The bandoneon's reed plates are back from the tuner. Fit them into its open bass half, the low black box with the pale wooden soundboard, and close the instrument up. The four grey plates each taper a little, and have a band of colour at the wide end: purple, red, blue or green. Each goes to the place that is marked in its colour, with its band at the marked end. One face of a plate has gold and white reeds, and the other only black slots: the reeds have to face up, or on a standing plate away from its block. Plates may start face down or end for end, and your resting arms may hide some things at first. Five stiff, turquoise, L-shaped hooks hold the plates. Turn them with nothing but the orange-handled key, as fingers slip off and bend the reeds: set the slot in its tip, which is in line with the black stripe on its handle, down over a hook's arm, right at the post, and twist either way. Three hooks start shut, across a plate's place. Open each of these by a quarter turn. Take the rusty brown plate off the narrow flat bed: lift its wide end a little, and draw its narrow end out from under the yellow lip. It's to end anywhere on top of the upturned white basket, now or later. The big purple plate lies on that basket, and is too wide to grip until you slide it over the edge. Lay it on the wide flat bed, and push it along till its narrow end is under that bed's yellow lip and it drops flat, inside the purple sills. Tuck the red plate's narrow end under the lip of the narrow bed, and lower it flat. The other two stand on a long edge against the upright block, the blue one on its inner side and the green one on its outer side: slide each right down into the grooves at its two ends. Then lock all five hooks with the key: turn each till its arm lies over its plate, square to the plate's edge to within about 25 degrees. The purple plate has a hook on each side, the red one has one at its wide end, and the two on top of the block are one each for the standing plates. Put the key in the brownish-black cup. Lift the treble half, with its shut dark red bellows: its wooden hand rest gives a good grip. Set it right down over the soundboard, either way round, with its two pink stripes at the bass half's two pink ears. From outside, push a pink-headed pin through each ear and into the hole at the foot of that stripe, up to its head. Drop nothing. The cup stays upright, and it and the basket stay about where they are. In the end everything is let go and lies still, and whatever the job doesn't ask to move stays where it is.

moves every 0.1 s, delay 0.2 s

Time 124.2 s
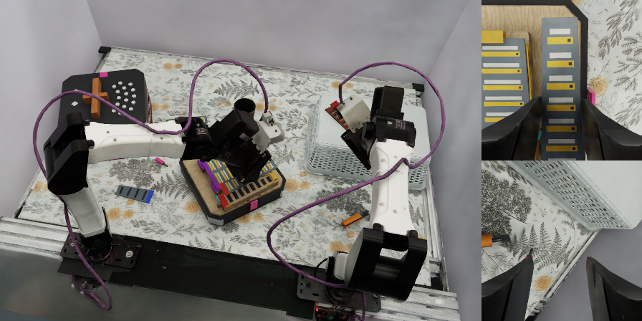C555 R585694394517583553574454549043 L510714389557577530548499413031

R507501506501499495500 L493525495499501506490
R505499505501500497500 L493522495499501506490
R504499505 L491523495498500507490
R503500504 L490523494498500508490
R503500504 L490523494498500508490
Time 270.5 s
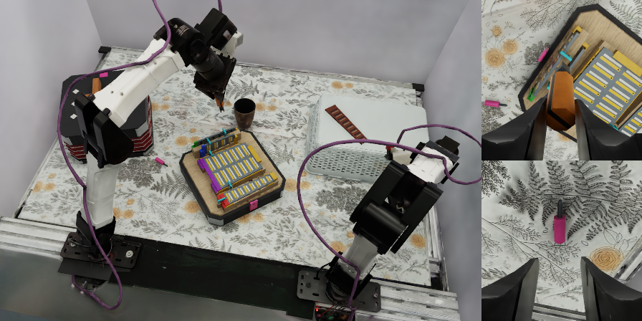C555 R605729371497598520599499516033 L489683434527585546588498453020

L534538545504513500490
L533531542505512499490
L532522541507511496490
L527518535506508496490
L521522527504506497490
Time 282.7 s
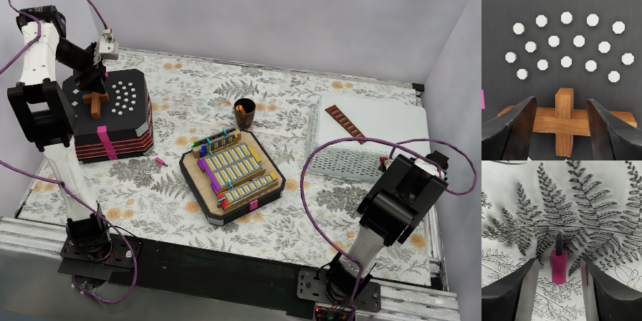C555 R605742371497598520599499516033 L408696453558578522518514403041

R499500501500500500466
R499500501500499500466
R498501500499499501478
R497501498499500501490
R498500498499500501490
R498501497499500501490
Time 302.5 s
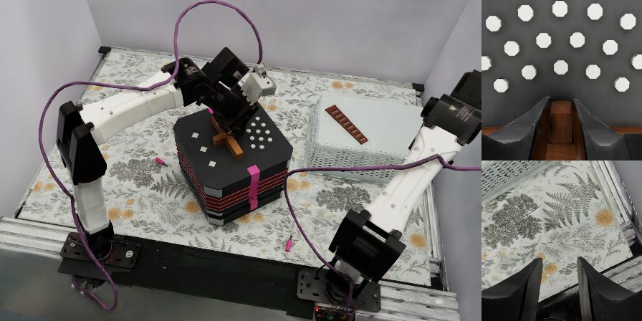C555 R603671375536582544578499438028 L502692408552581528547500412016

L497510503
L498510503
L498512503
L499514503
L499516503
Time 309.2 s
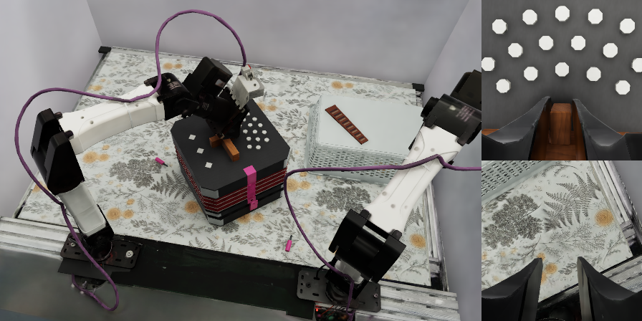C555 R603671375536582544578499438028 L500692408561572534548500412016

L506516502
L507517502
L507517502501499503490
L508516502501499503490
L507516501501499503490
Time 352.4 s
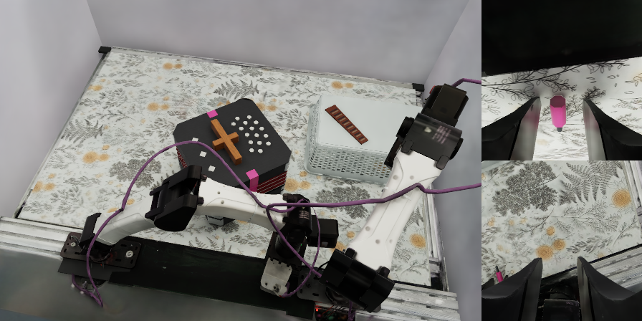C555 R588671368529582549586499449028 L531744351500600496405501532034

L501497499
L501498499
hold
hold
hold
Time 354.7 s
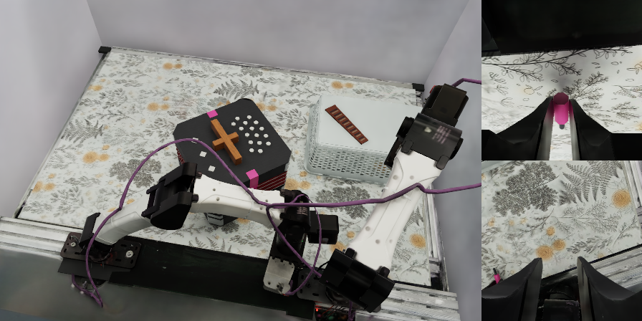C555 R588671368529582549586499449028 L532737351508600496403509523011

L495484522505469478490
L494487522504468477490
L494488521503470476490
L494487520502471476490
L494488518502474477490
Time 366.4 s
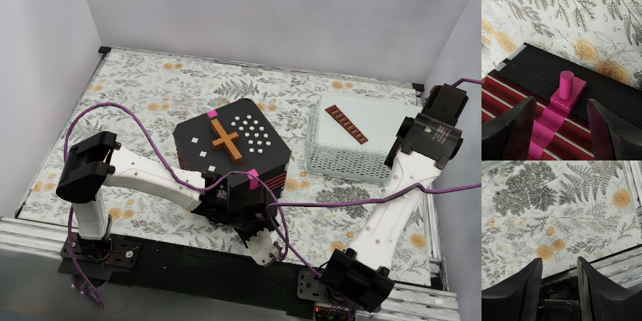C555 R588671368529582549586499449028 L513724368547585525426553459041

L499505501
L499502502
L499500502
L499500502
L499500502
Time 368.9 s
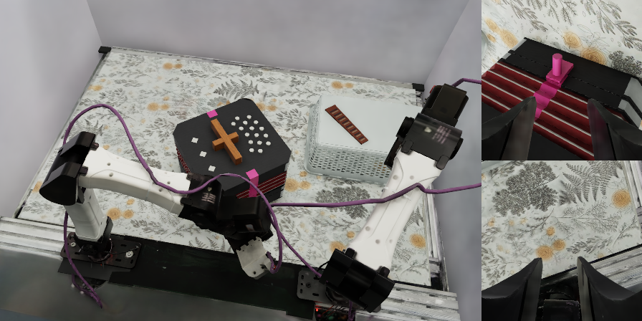C555 R588671368529582549586499449028 L507713357544587523424550459041

L496490499
L496490499
L497493499
L498497500
hold
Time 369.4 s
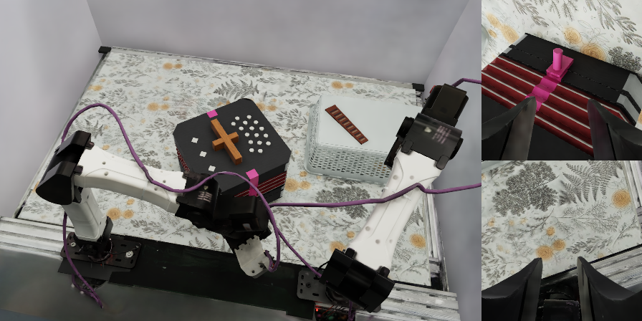C555 R588671368529582549586499449028 L506710357547585524426552458041

L500503500
L500503500
L500503500
L500503500
L500503500
L500503500
L500503500
L500503500
L500503500
L500503500
L500503500
L500503500
L500503500
L500503500
L500503500
L500502500
L500502500
hold
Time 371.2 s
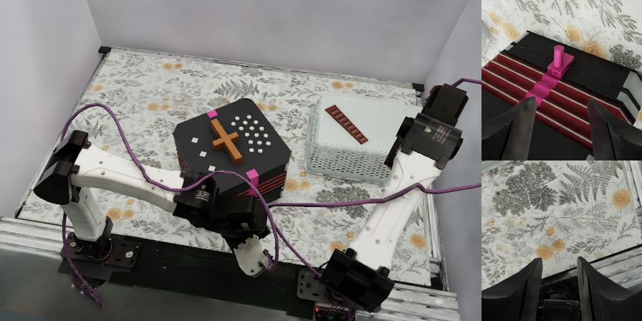C555 R588671368529582549586499449028 L505710357546585524426552458041

done
